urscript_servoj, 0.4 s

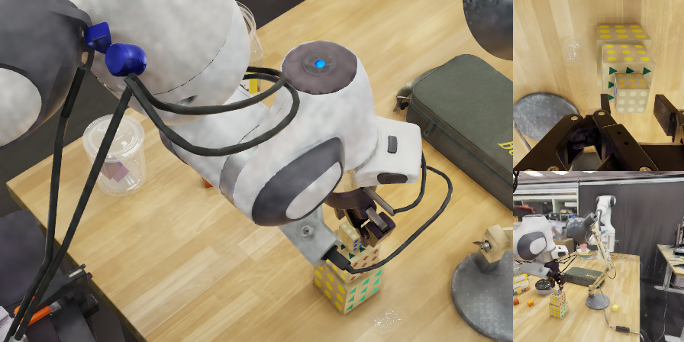R joints -34 17 26 -143 -22 172 6, 530 -29 163, 24 3 -97, -9 100 0, 47. Camera 127 -459 1000, 32 53 -78, 86 -51 0
servoj([-0.5926, 0.2920, 0.4556, -2.4909, -0.3876, 2.9983, 0.0972])
rq_move(119)

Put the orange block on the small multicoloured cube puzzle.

servoj([-0.5910, 0.1661, 0.5965, -2.5315, -0.2609, 2.8545, 0.2032])
rq_move(121)
